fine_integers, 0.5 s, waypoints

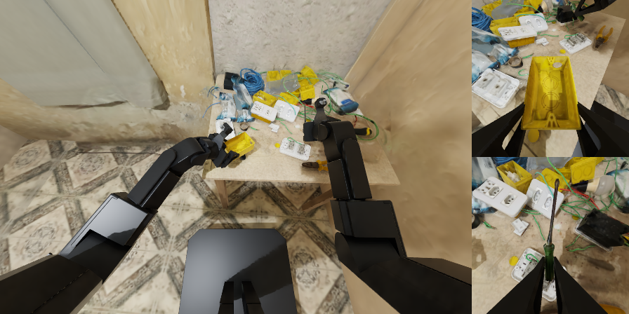R 609 -268 96, 67 2 -75, 7 -100 4, 14. L 525 30 83, 44 -66 -61, -83 -55 1, 63. Base. Camera 218 22 552, 50 -1 -86, 0 -100 1
60885,-26797,9603,29198,1332,11133,1444,52478,3012,8342,21960,-11698,10797,6315,0,0,0

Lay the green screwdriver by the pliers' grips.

58420,-32690,8744,28945,-8341,9725,0,53976,-6408,6565,21076,-12525,10559,2250,0,0,-1
